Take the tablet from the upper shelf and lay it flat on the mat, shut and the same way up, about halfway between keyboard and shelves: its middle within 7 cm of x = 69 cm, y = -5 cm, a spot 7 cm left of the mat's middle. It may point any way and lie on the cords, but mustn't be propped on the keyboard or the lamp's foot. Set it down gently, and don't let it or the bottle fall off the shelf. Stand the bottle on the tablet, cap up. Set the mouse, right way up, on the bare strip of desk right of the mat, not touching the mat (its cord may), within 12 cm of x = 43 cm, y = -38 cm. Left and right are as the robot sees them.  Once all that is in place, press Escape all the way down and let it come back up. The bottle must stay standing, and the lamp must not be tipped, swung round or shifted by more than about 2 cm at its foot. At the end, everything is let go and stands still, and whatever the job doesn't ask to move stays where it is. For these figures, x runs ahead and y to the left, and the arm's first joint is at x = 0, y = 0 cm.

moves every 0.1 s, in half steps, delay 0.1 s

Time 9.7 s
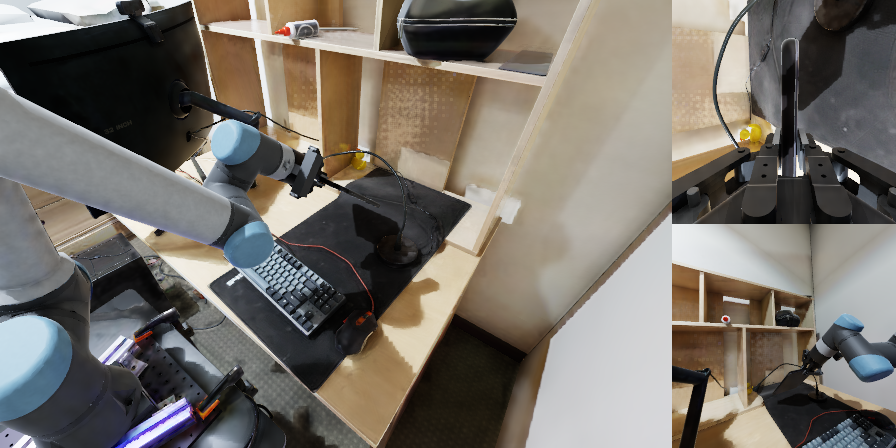C542 R493606411546564561461576449013

R500502504
R500502504
hold
hold
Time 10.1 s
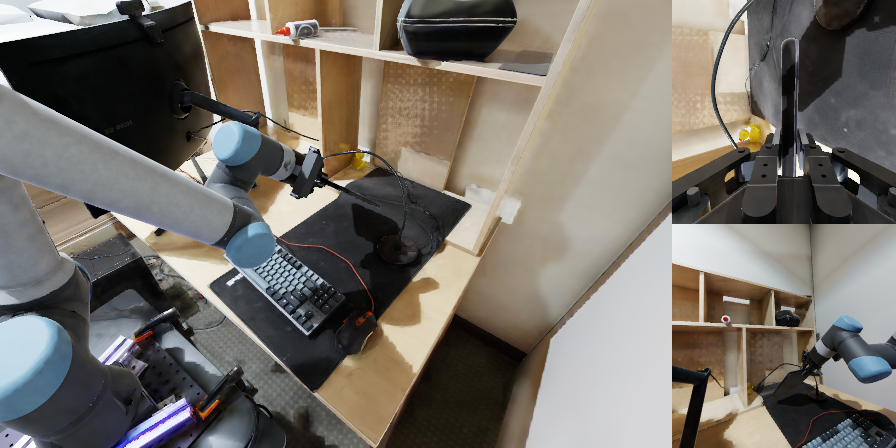C542 R494606412547564561461577449013

hold
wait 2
R509522510497500501490
R518546522497500503490
R526570533494500504490
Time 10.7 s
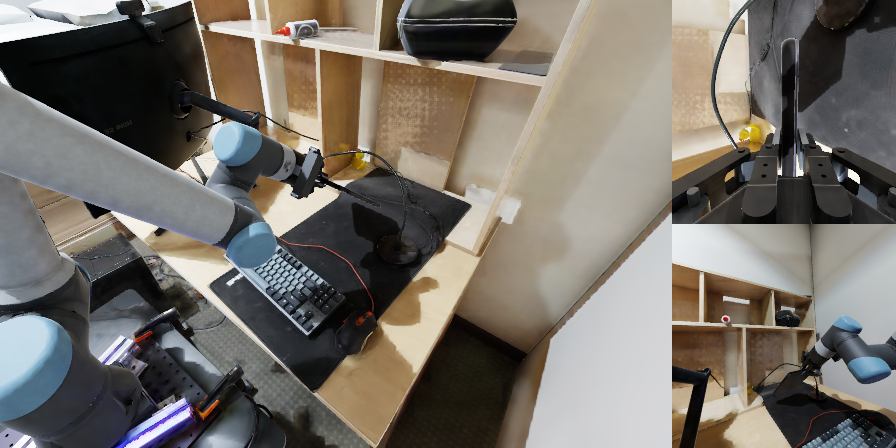C542 R494608413547564561461576449013

R533588542494500504490
R528582538496500505490
R523574530
R513554518497500501514
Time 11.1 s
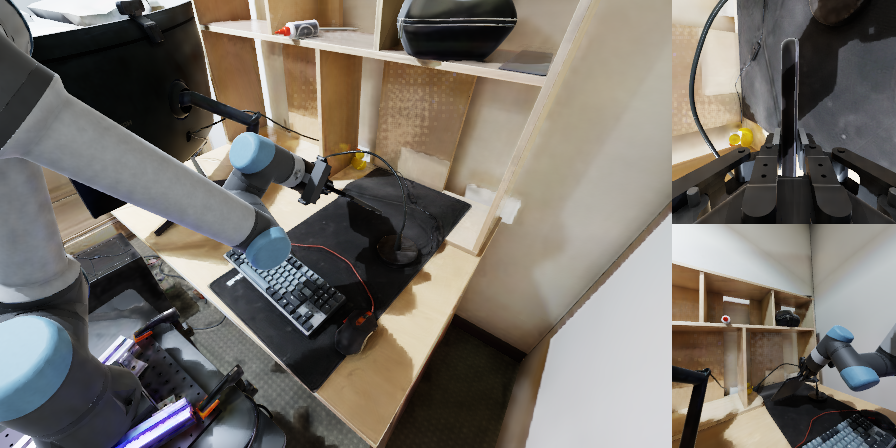C542 R498617417545567559460575447013

R506536507497500501507
R500526500497500501525
R498522495497500503525
R495534492493500506537
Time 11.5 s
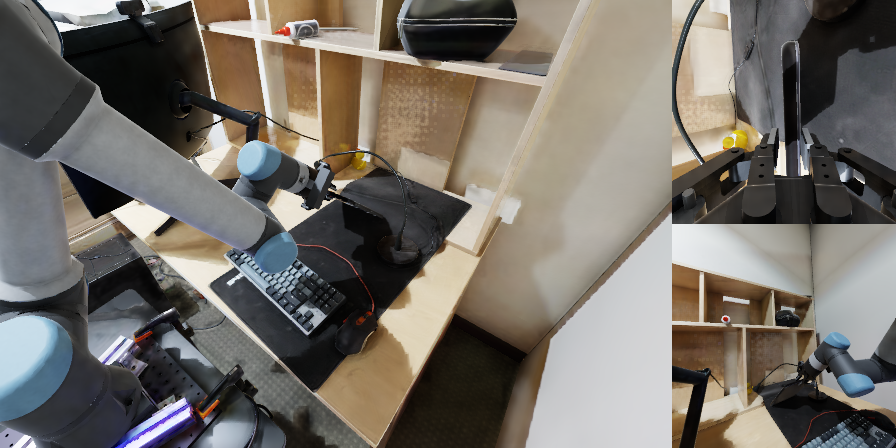C542 R498621418545567559459574447021

R493546491491500507537
R492568488488500510540
R492586488485500511539
R489606485482500513533
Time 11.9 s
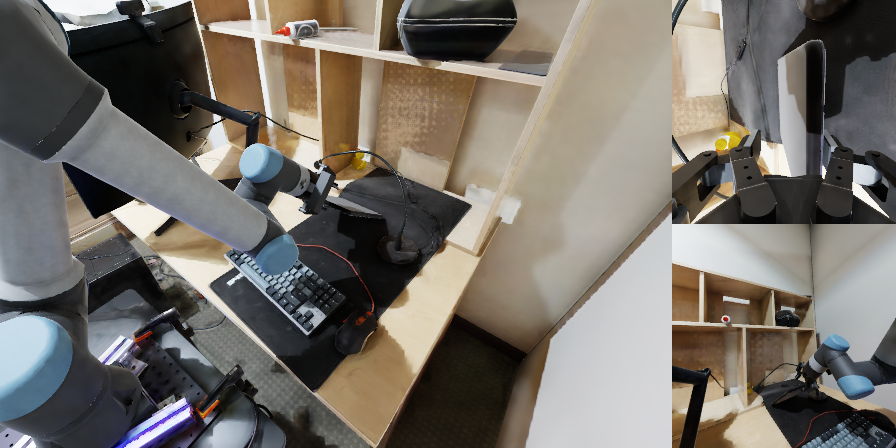C542 R498626418543570557458572445058

R485620482482500515527
R482626478482500515513
R479630475482500513507
R481618478485498511500
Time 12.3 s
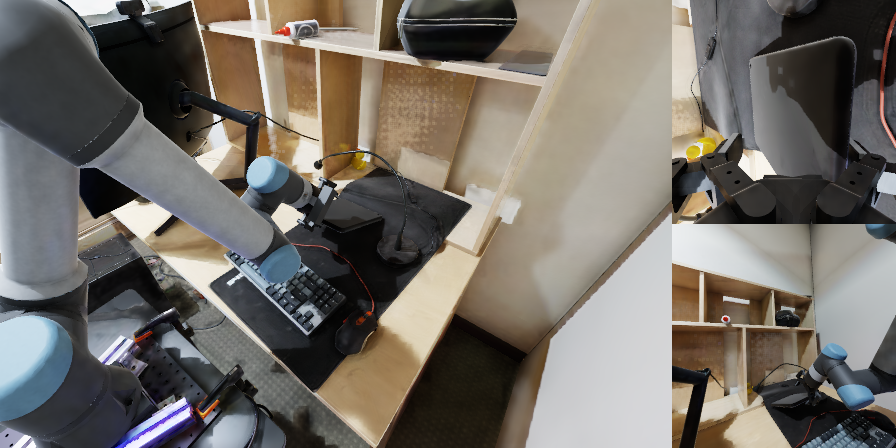C542 R497639416540576552454565440085

R482608480488498510500
R485586484488498508500
R488570487491500507500
R487548482493500506500
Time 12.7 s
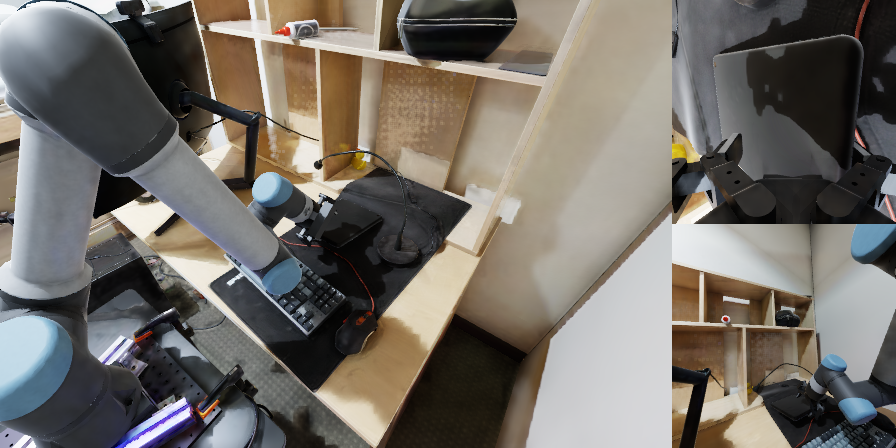C542 R496650414537579549452561437085

R484532479496500505500
R480520473
R475514469
R476510468
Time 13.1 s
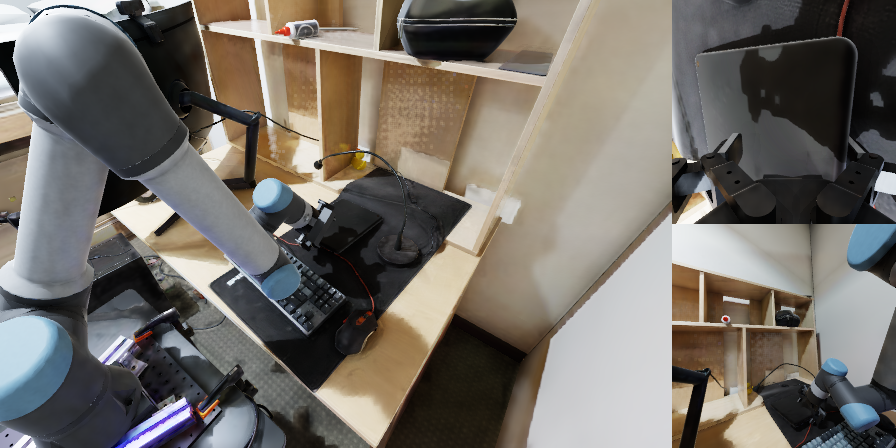C542 R494654413536580547451559436085

R478506468
R483502477
R487500482
R492500488
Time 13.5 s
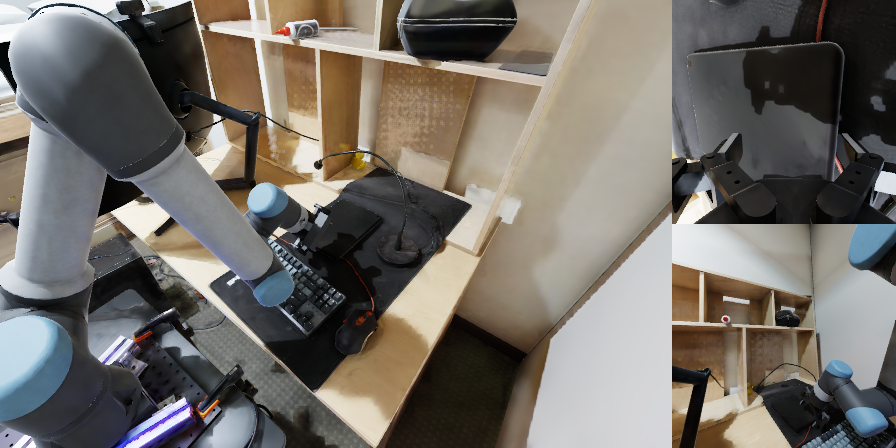C542 R491655409535581547451559436085

R495500492
R496502492
R496502494
R498502495
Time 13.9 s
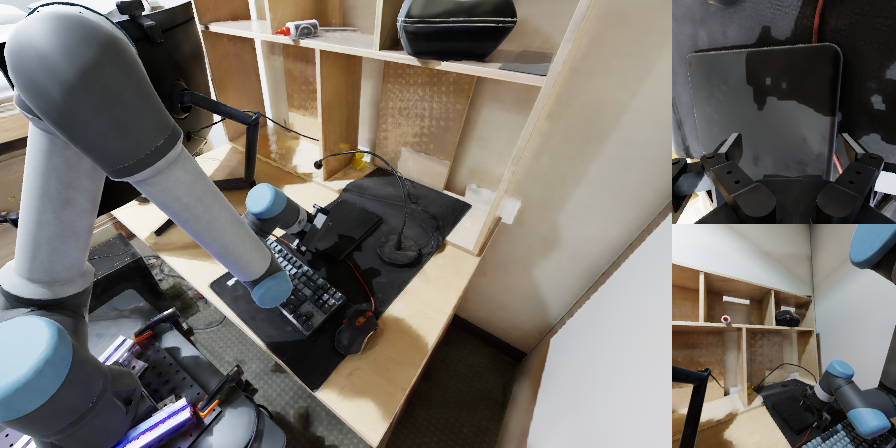C542 R491655409535581547451559436085

R497502497
hold
hold
hold
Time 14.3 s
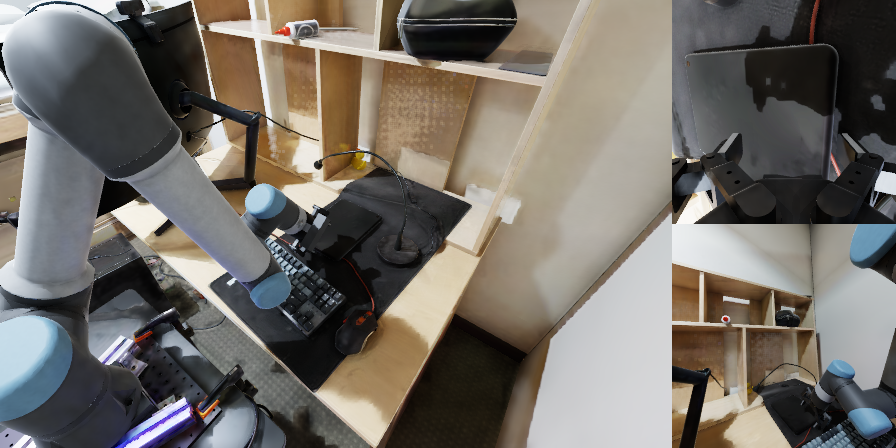C542 R491655408535581547451559436085

R497474497
R494448493
R485408499
R478378507
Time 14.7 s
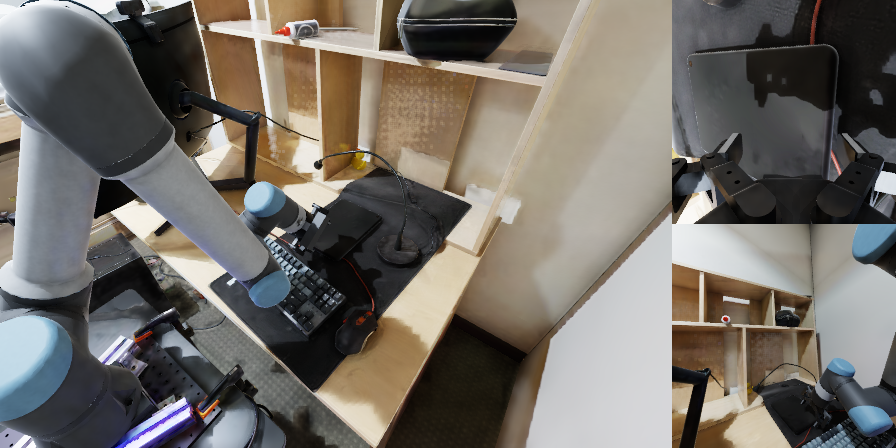C542 R490652408535581547451559436085

R467348526500498496500
R459328542498496493500
R452318565493488478500
R445316584491482467500
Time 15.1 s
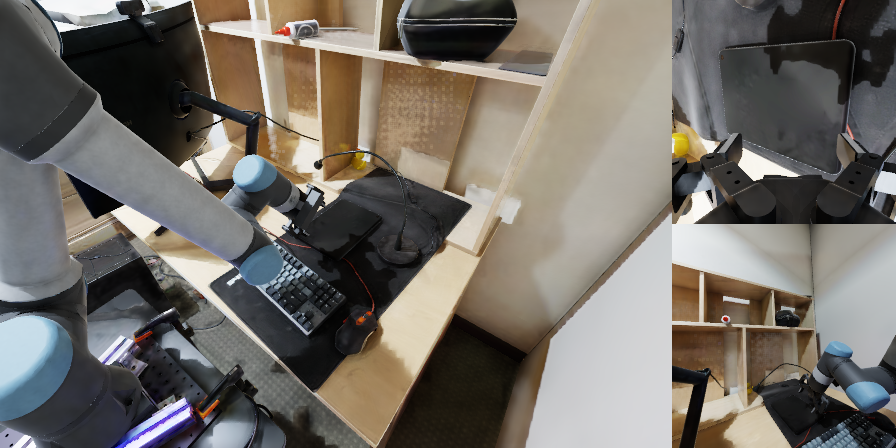C542 R486633411536581547453559435085

R441318602486474452500
R438322616484466441500
R435324623482462434500
R435326627481460431500
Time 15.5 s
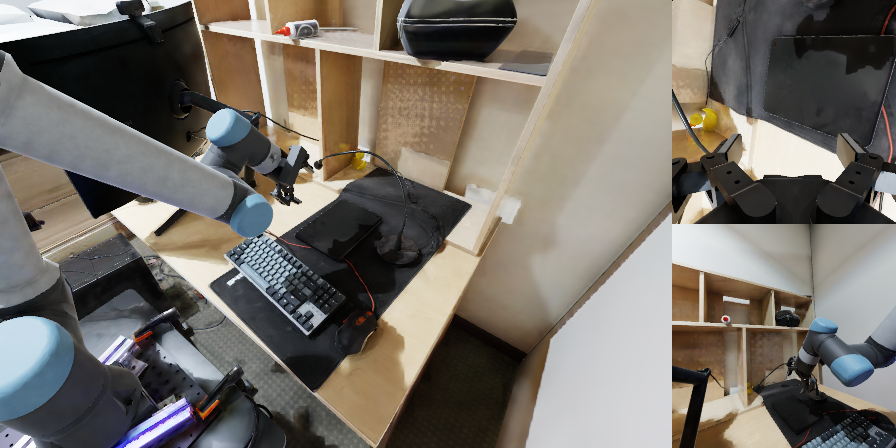C542 R480612423546575547473562426085

R433326629480458428500
R432326630480458427500
R432326630480458427500
R431328632480458427500
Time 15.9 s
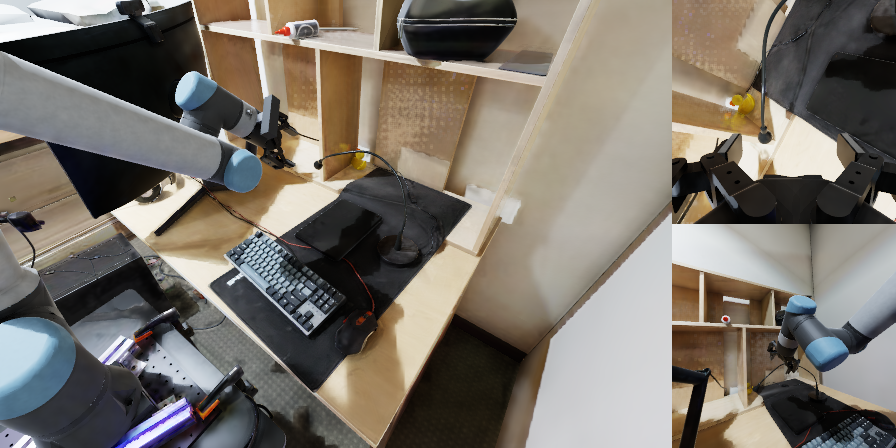C542 R473594436557565550501560420085

R431330632480458427500
R431332632479458426500
R430334632479458426500
R430334632479458426500
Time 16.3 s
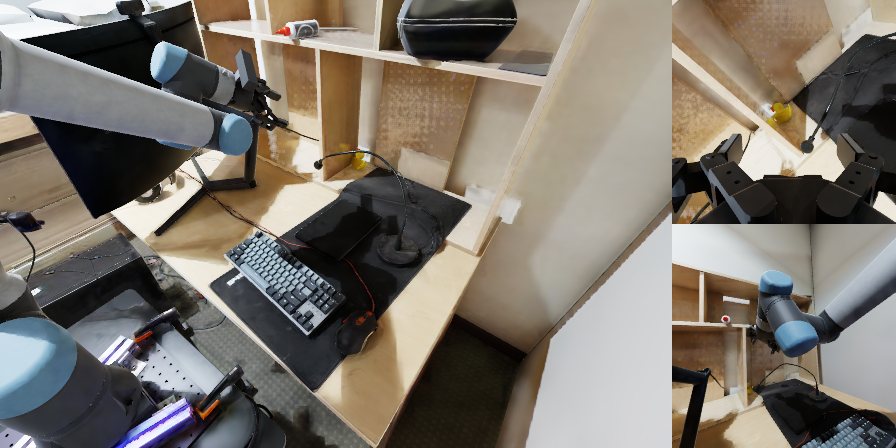C542 R464571454566549557536545419085

R434336638480458428500
R437338641480460428500
R450348650481462431500
R464358659482464434500
